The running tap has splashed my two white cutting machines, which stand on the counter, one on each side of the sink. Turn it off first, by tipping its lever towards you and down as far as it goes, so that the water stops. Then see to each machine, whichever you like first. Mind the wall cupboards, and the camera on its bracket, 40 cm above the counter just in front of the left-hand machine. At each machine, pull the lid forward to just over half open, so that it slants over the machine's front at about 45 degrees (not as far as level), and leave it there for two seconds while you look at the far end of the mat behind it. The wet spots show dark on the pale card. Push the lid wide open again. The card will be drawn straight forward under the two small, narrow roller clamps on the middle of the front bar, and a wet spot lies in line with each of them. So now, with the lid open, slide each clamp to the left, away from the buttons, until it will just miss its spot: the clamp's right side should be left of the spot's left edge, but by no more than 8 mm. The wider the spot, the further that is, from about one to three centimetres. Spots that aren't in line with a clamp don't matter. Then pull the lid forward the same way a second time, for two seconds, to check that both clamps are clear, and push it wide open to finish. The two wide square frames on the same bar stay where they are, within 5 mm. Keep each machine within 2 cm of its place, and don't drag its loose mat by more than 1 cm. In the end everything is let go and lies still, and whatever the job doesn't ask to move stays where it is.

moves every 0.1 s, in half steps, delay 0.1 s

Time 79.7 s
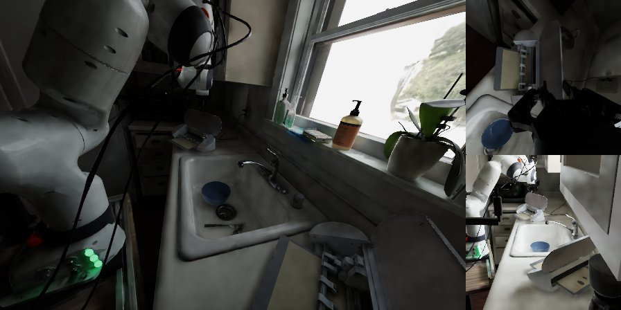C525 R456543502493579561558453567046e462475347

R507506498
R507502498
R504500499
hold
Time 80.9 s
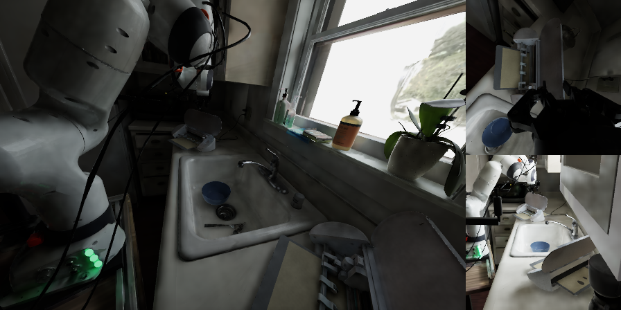C525 R459544503495580560558453567053e462477350

R568526593501498502509
R557550588503496505510
R543574573503494505500
R523596550503494505500
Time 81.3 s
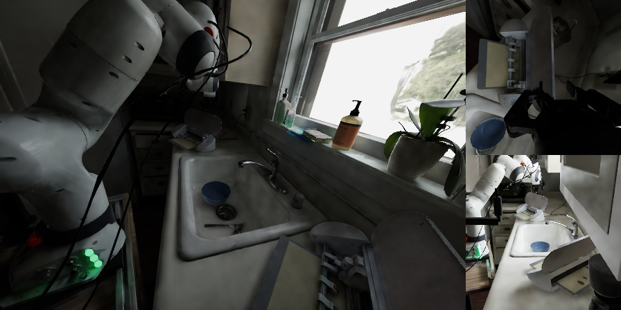C525 R467547512497580560558453566064e464482356

R511604533503494505500
R503586524505494504500
R499566518505494504500
R497538516505496504500
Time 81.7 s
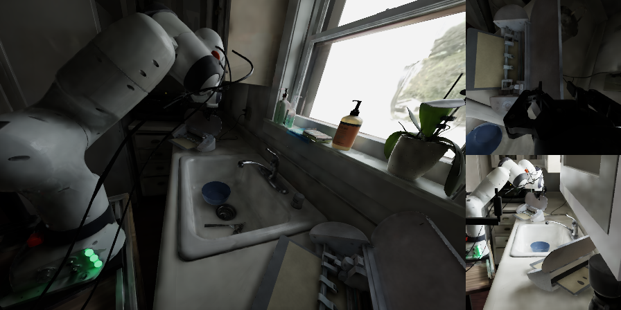C525 R470563515496581558558454567066e467490362

R498516514506496502500
R484494497503496505486
R468482480497496510486
R448478456489498516483
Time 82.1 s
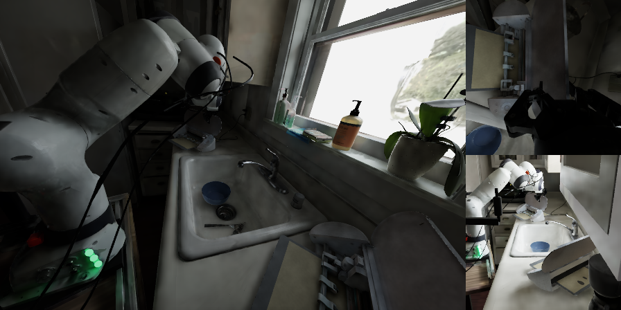C525 R469565516495581558558455568052e468492363

R435476431481498523494
R425482409476498526495
R414490395473498528500
R414504395473498528500
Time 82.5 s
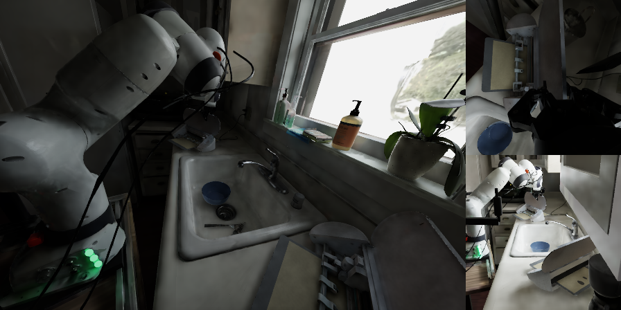C525 R463561510488585552562465571046e468489360

R416514396474498526500
R427522408477498522500
R438526419480498519500
R450526431482500518500
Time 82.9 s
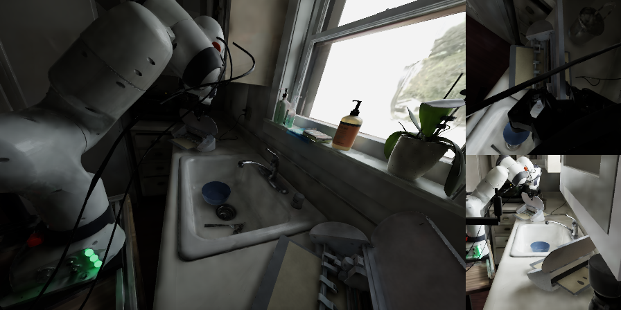C525 R453562499480588542564479574046e468486355

R455526439485500516500
R466518452490500512500
R475510464495500509500
R481502472496500507500
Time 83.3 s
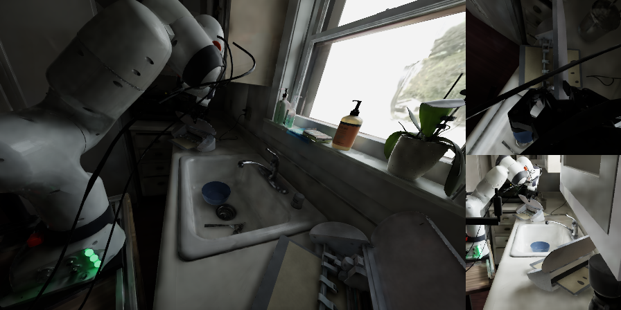C525 R449565494476590537564487575046e469485353

R485498475498500508500
R486498477498500508500
R486498477498500508500
R487496480
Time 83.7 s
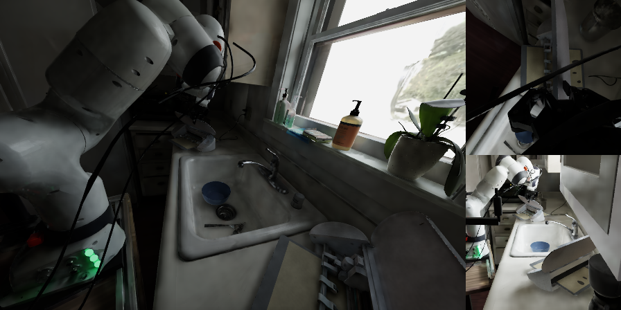C525 R448566492474590536565489575046e469485352

R491496487
R494496492
hold
hold
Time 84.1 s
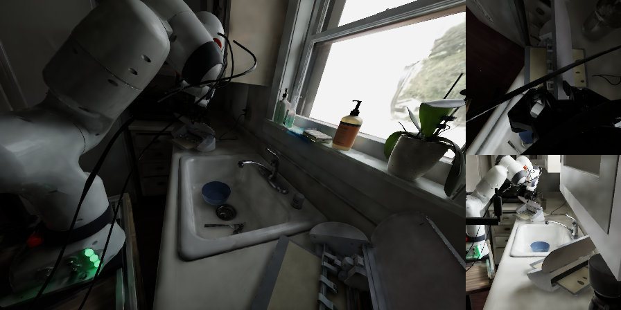C525 R447566490473590535566491575046e469484351

R501498504
R502498507
R502500507
R502500507
